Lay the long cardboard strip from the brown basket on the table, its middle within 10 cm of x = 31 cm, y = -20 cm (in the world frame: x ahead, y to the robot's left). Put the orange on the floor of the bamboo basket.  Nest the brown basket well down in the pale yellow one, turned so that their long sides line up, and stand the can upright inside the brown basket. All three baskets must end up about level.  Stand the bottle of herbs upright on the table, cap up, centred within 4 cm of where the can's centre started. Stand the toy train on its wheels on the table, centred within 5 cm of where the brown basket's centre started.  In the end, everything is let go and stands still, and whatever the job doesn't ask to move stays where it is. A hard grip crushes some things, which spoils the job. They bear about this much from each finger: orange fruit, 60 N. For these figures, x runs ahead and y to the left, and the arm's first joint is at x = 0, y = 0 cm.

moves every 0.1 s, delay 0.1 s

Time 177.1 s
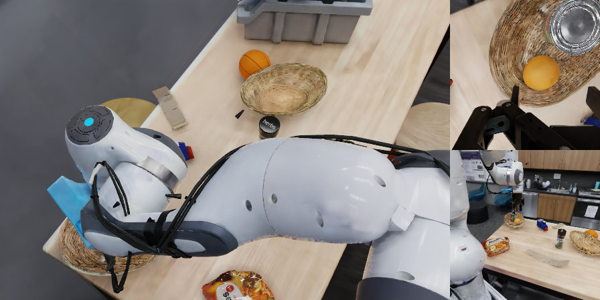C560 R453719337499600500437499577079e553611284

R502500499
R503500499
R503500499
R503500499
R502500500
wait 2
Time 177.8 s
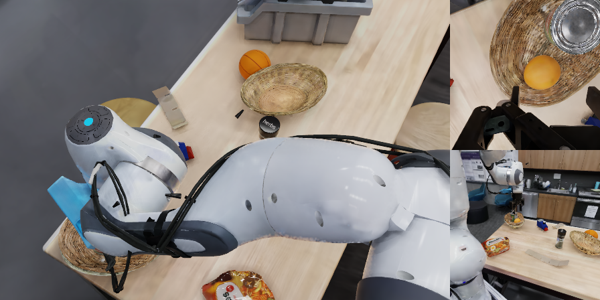C560 R453720337500600500437500577079e552612285

hold
R500512500
R499524499
R498537499
R496545499
R496542499
R497535499
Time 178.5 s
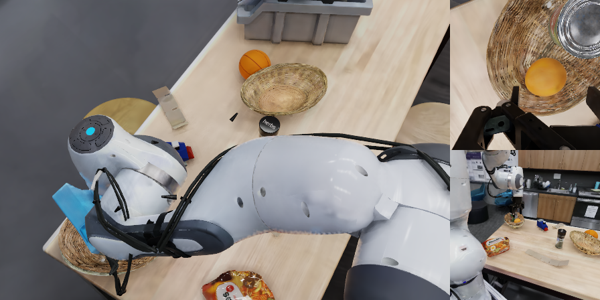C560 R453728337502600499436502577079e550613288

R497527499
R498521500
R498518499
R499516499
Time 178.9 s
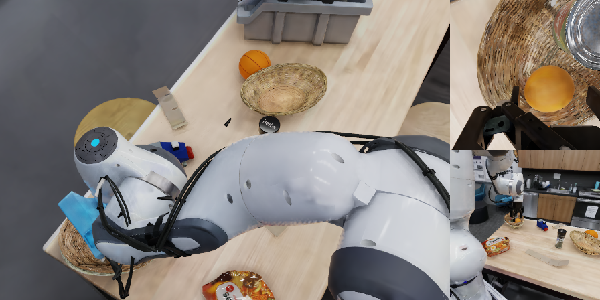C560 R453736337502600499436502577079e547615292

R500514498
R500513498
R500510498
R500507499
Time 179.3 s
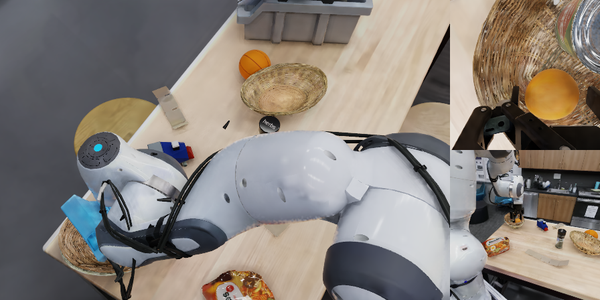C560 R453739337502600499436502577079e547616293

R499504499
R499503499
R499503499501501502460
R499503499501501502460
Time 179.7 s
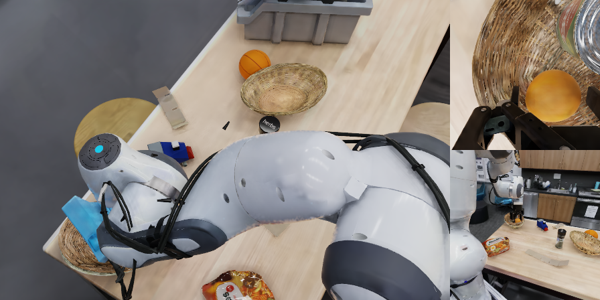C560 R453740337502600499436502577077e546616294

R500503499501501502460
R501502499501501501460
R501501499501500501460
R501500499501500500460
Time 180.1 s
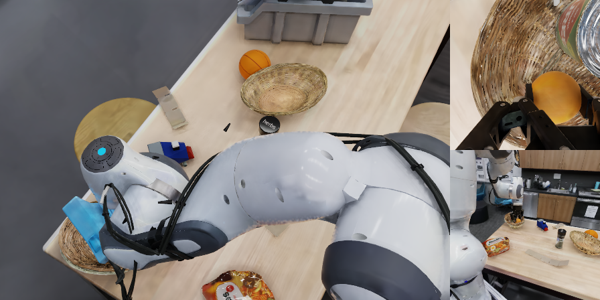C560 R453741337500600499437501578051e546616294

R501499499500500500460
R501499499500500500460
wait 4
R501478499
R501456499
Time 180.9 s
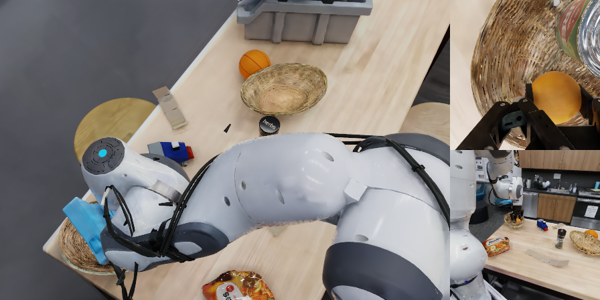C560 R453741336500600500437500578051e547615293

R502436499
R501421499
R500436498
R499458497498497500490
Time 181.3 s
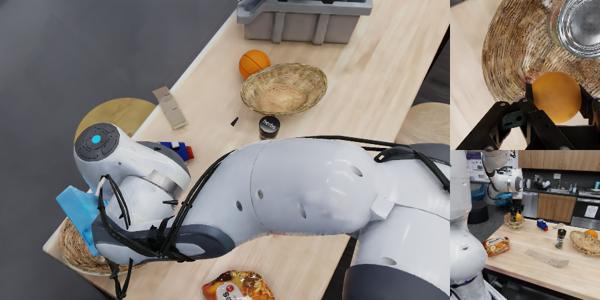C560 R453726337500600502439498579051e551612287

R499481496497497500490
R498494497496497499490
R498498498496497499490
R497498498496497499490
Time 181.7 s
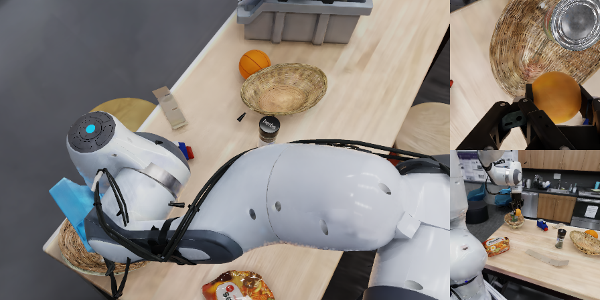C560 R454719337500600503439497579051e554611283

R496498500497498500490
R495497501
R496498502
R497499502
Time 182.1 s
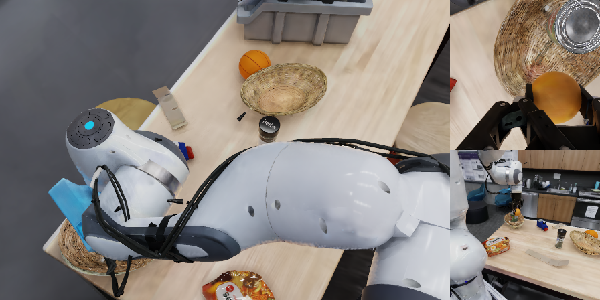C560 R454719336500600501437500578051e553611283

hold
hold
hold
hold
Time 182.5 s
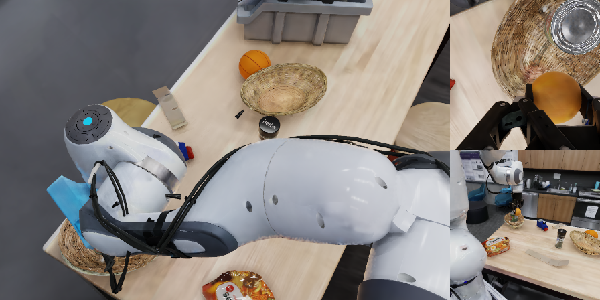C560 R453719336500600500437500578051e553611284

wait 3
R511494511
R520489521
R520489520
R525486525500501500490
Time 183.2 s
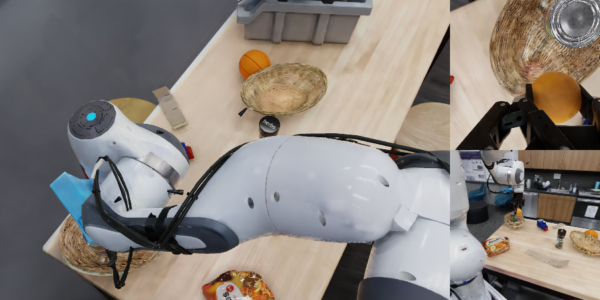C560 R455718339500600500438500578051e553611284

R528484526
R523487519
R526487522501501500490
R528488524
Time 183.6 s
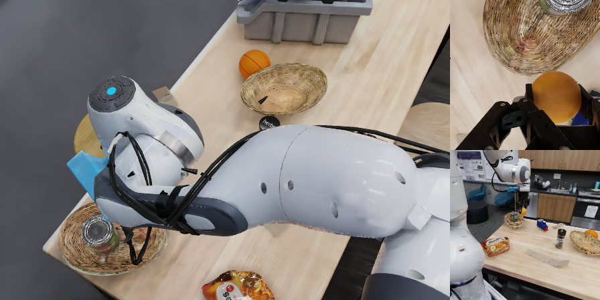C560 R461715347500600499438501579051e555610284

R532489529501502500490
R536490532
R537492533
R537494533500502501490
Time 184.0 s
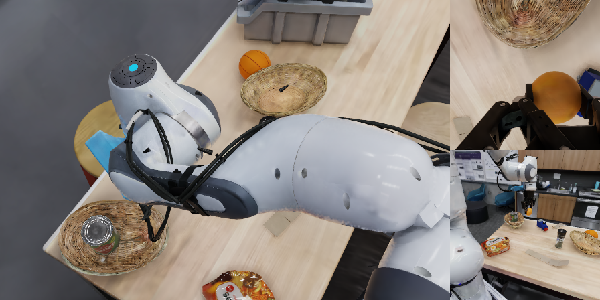C560 R470713356500600500440500580051e557610283

R536496532
R536497531
R535497531500501500490
R535498530500502500490
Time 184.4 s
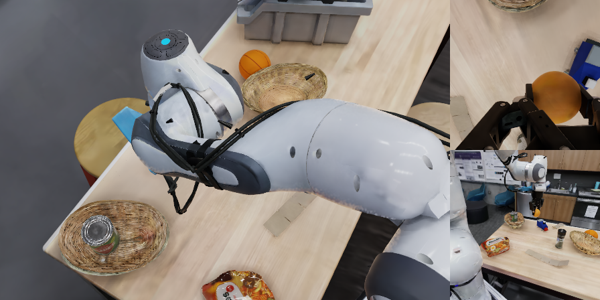C560 R480712367500600499442500581051e559610285

R534498531
R533498532
R532498534500501500490
R531499535
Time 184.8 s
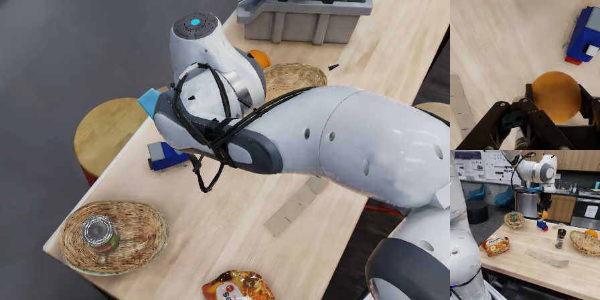C560 R491712377500600500443500582051e561610286

R530500536500502500490
R530501537
R530502537
R530502538500501499490
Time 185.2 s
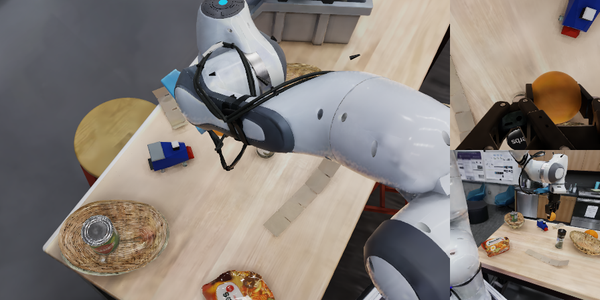C560 R501711387499600500445500584051e562610289

R531502538
R531502539500501499490
R531502539
R532502540500501499490
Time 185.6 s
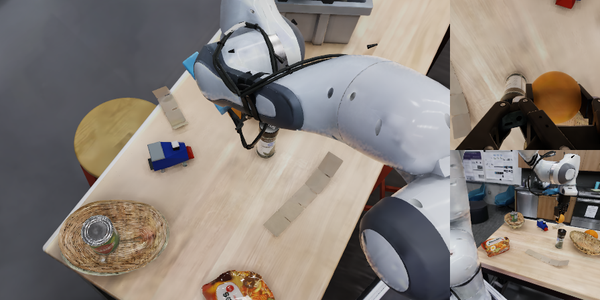C560 R510711397499600500447499585051e562612294

R531502540
R531502540500501499490
R531505540
R531507540500501499490
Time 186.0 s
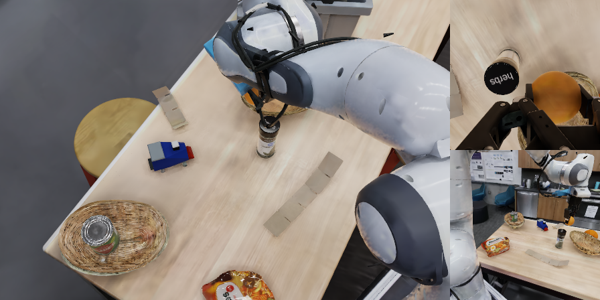C560 R520711408499600500448499586051e563614300

R530512539500501499490
R530515539499501499490
R528520538499501499490
R527523537
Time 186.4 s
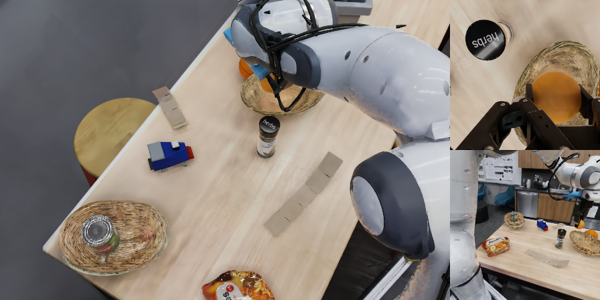C560 R530714418499600500450499587051e564617307

R525527535500501499490
R523531534
R518537530
R513542527
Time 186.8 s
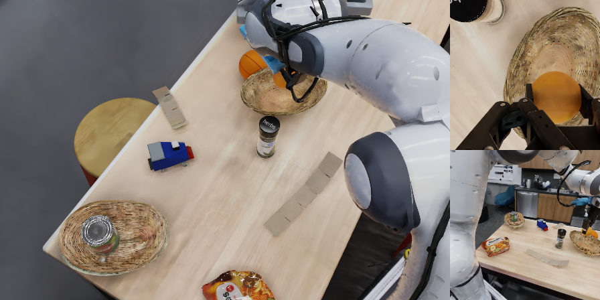C560 R538721426499600498451501587051e564621314

R507544520
R502541515
R500535511
R499522508
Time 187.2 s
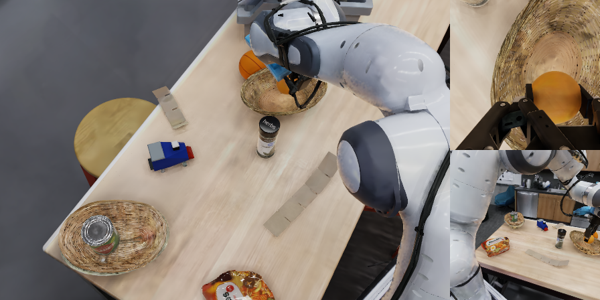C560 R541733430500600498451502587051e564626321

R499517507
R499515506
R499514505
R499515505
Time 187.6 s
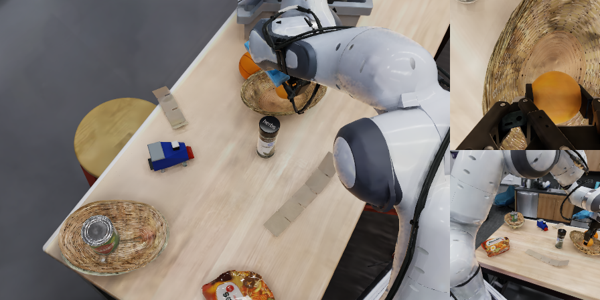C560 R541739431499600498451502587051e564628323

R500515504
R500512503
R500511503
R500511503
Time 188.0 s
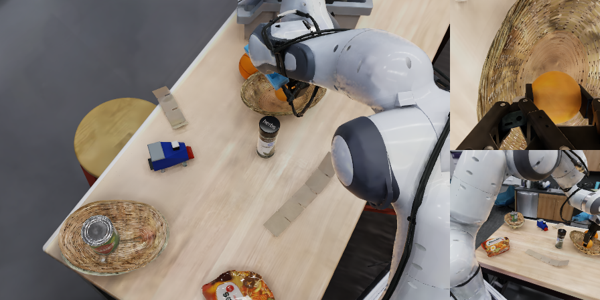C560 R541742431499600498451502587051e563629325

R500512503
R500510502
R500508502
R500505502
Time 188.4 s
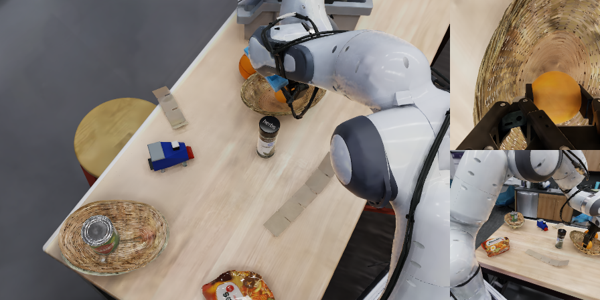C560 R541744432499600498451502587051e563630325

R500504502
R500503502
R500503502
R500503500
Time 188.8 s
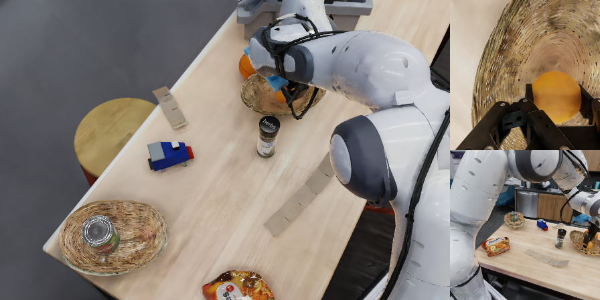C560 R541744432499600499451501587051e563630326

R500503499
R499502498
hold
hold
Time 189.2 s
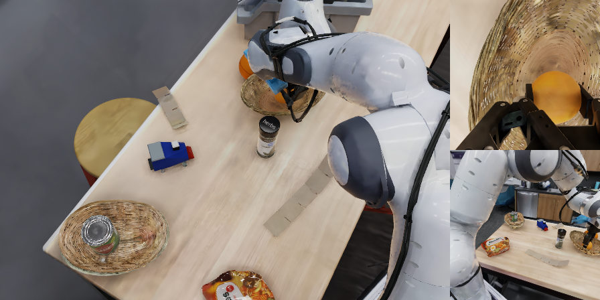C560 R541745432500600500451500587051e563630325

hold
R501498499
hold
hold
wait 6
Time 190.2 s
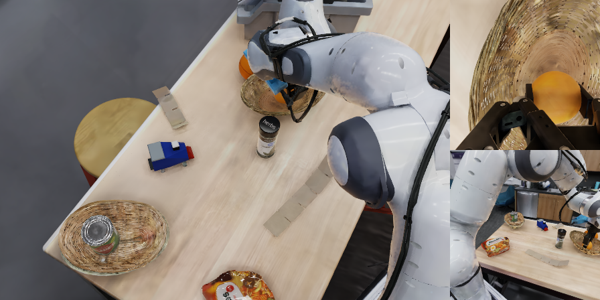C560 R541745432500600500451500587051e562630325

hold
hold
hold
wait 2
R500500500500501500524
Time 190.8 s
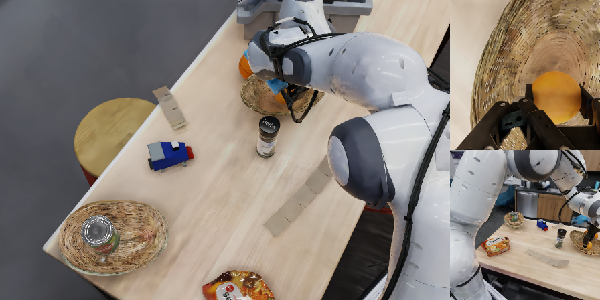C560 R541745432500600500451500587051e562630325

R500500500500501500524
R500500500500501500524
R500500500500501500516
R500501500499501500506
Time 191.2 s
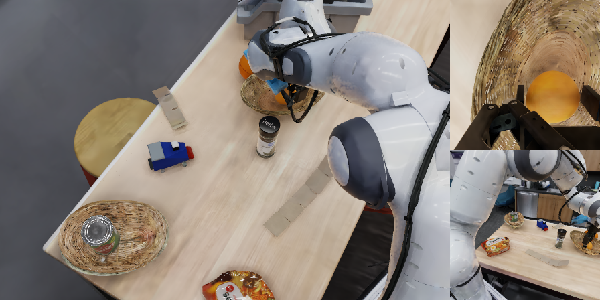C560 R541745432500600500451500587072e563630325

hold
hold
hold
hold
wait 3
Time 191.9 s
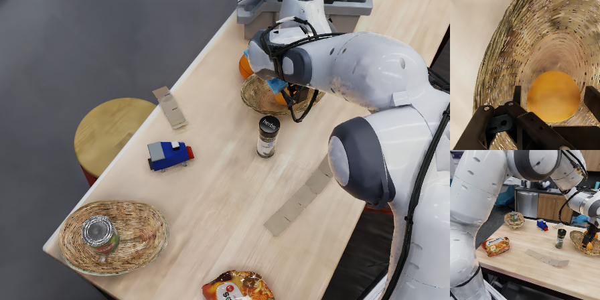C560 R541745432500600500451500587075e563630325

R500493502
R499485502
R499466503
R499448502
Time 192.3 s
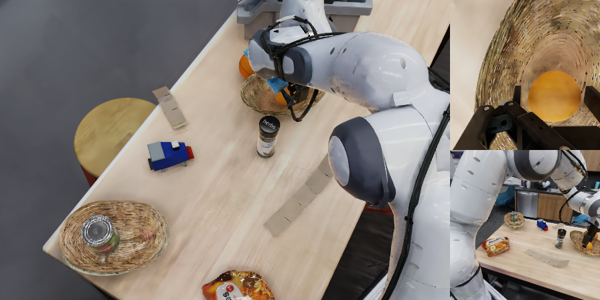C560 R541744431500600499451501587075e563629324

R500432502
R501424501
R501422500
R501424500
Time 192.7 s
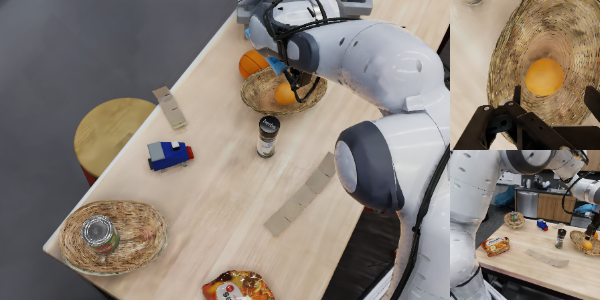C560 R541726432500600499451501587075e564625320

R500448500
R499471501
R499491502
R499501503
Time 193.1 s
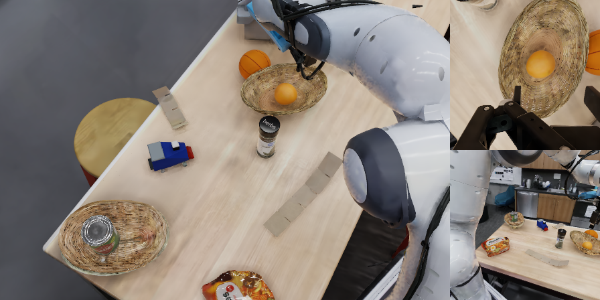C560 R541710431499600499452500587075e564622315

R499502503
R499501503
R499500503
R498499503
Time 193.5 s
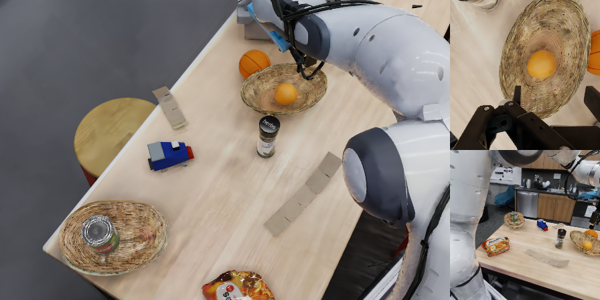C560 R541710431500600499452501588075e564622316

R498499503
R499499502
hold
hold
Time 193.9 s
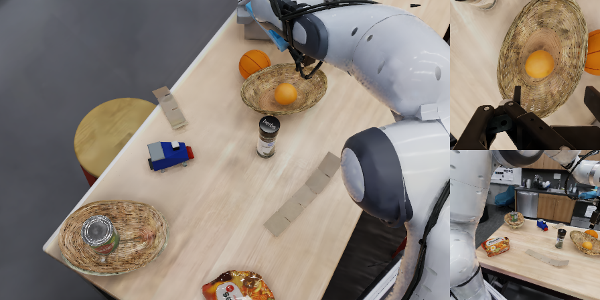C560 R541710432500600499452500587075e564622316

hold
hold
hold
hold
